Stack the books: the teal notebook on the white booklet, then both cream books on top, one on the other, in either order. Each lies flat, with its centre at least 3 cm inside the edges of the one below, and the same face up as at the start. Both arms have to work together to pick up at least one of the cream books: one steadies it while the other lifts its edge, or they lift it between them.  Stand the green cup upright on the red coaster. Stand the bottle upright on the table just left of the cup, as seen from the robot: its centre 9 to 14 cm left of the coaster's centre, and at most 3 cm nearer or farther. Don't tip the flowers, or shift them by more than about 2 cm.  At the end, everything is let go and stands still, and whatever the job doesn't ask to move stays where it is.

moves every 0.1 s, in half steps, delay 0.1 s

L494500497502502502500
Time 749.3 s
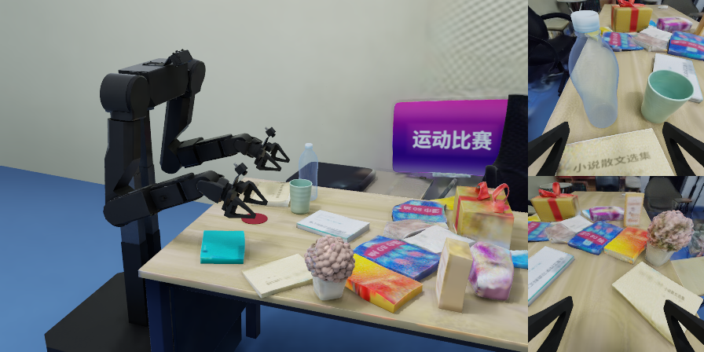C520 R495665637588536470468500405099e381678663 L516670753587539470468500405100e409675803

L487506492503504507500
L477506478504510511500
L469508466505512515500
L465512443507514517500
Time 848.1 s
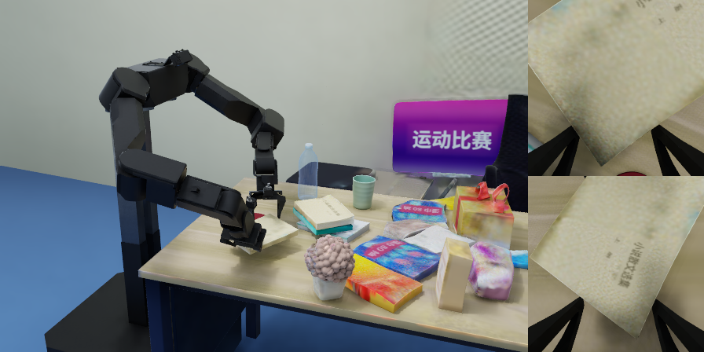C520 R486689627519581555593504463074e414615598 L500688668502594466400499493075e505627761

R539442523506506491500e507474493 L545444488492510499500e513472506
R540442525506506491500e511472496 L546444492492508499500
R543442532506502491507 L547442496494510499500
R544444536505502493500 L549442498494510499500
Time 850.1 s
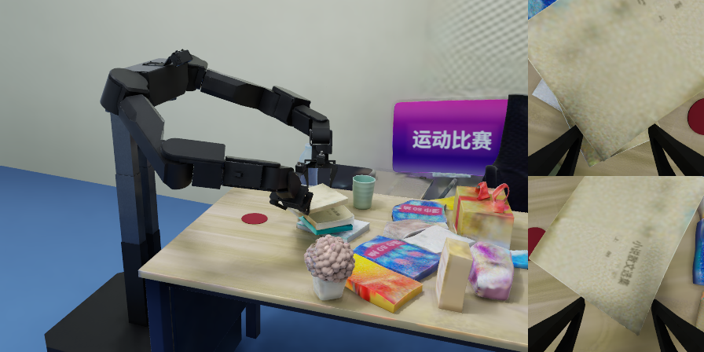C520 R523672653529581551586501449072e441612610 L543671693496594466400499507068e512608777

R543488566507496493500 L530480524494502497507
R544492573507494493500 L531486530494500499500
R547498569507496495500 L532490528492504499500
R540494564507496495500 L524488523494502499500
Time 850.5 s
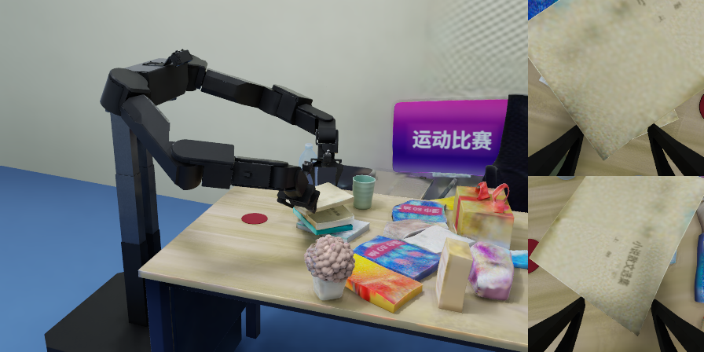C520 R529674661529581551586501449072e446615615 L549673701496594465400499508067e512608780

R534500563507496493500 L523496520e498504510
R526508549505496495500 L513502506494504499500e498508502
R521512544505496497500 L509502497492502501507
R515516533505496497507 L501510492494502501500
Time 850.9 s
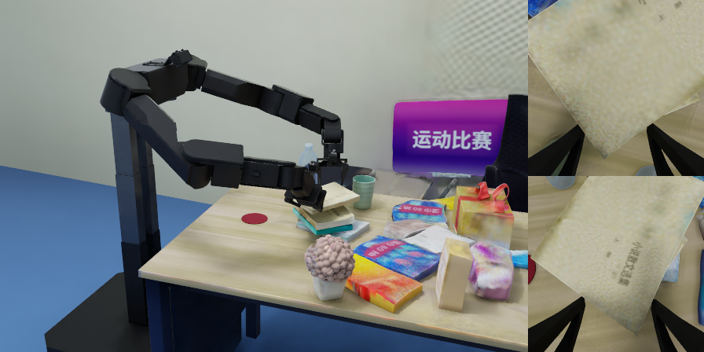C520 R534677668530580552586500450072e451616620 L554676709498594466400500506066e512608781

R510516524505496497500 L497508483494504501500
R508516522 L495508481494504499500
R505512519 L492504478494504499500
R503508517 L492500478494504501500
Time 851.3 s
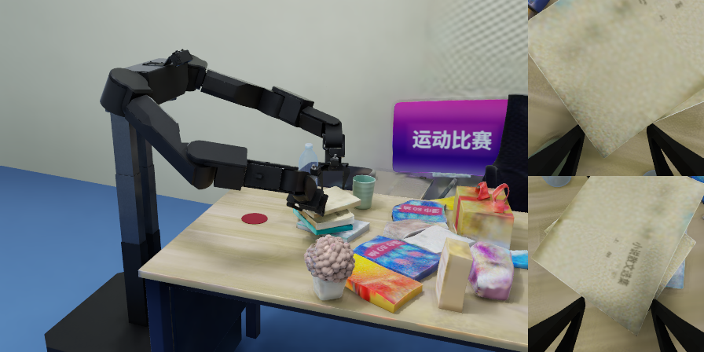C520 R535681669530580553586500450071e453618623 L555680710498594465400500506065e512610781

R503506515 L494500479496504501500
R503510515 L494502479
R502510513 L492502476496504499500
R502508514 L492500478496504499500
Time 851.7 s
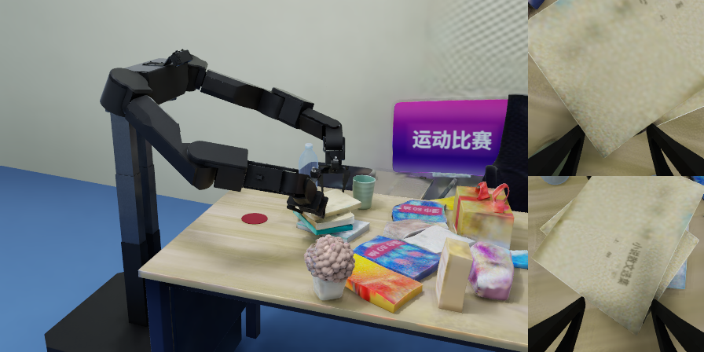C520 R536682669531579553586500450071e454618624 L556682710498593464400500506065e512610780

R500510514 L490498478496506499500
R499508516 L490496478496506499500
R499508516 L490496478
R499508516 L490496478
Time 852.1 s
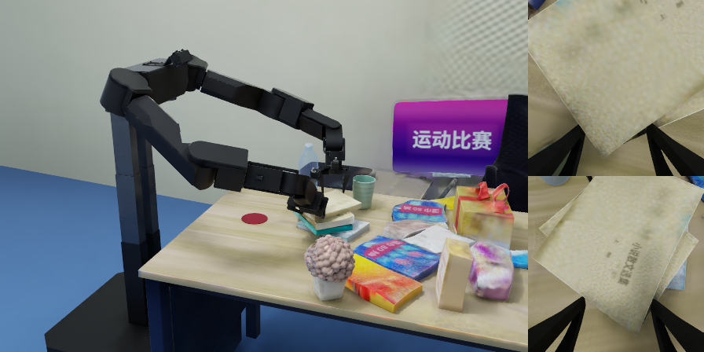C520 R536682669532578554587499450071e454618624 L556683710498593463400500506065e512611780

R499508516 L488496478
R497508516 L488496478
R497508518 L488496478
R497508518 L488496478
R497508516 L488496478
R497508516 L488496478
R497508516 L488496478
R497508516 L488496478
R497508516 L488496478
R497508516 L488496478
R498508512500498500514 L491496482498504502514
